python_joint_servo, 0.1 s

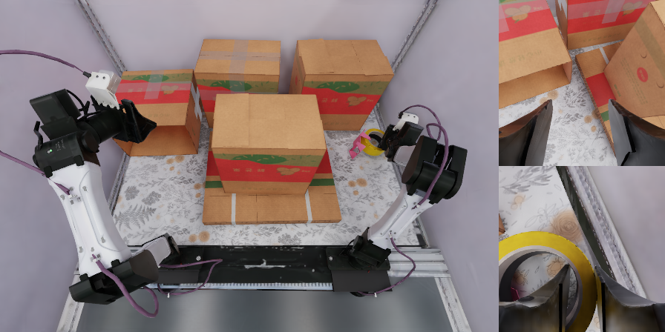R joints -28 116 59 26 -5 -3, 462 -522 39, 80 -29 -52, -35 -94 -1, 26. L joints 25 66 87 -53 44 17, 293 325 381, 85 -37 -38, -36 -93 11, 58. Camera -113 29 855, 49 2 -87, 0 -100 -2
right.servo_j([-0.481, 2.028, 1.025, 0.461, -0.089, -0.055])
right.gripper.move(0.026)
left.servo_j([0.440, 1.149, 1.525, -0.926, 0.768, 0.297])
left.gripper.move(0.058)

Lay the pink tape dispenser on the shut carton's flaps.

right.servo_j([-0.478, 1.886, 1.087, 0.220, -0.081, -0.057])
right.gripper.move(0.000)
